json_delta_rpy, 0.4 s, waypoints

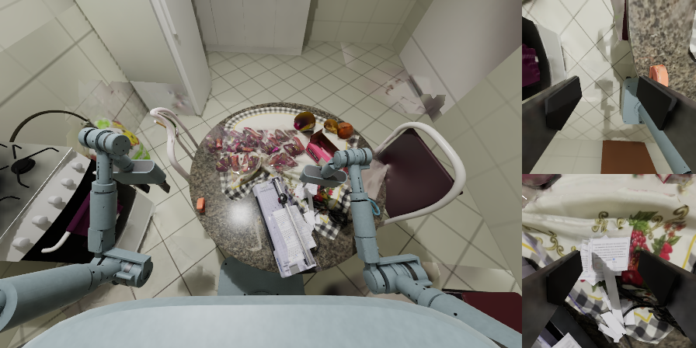R 532 -241 54, 19 -1 -98, -21 -98 -3, 74. L 473 410 152, 2 0 -100, 0 -100 0, 73. Base. Head 0 60. Camera 173 -1 792, 50 0 -87, 0 -100 0

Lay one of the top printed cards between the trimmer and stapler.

{"right": {"position": {"x": 1.0, "y": 0.3, "z": -5.5}, "rotation": {"roll": 0.0, "pitch": -0.2, "yaw": 0.0}, "grip": 0.82}, "left": {"position": {"x": 0.1, "y": 0.0, "z": 0.2}, "grip": 0.82}, "base": {"forward": -0.2, "left": 0.0, "turn_left": 0.0}, "head": {"pan": 0.0, "tilt": -0.1}}
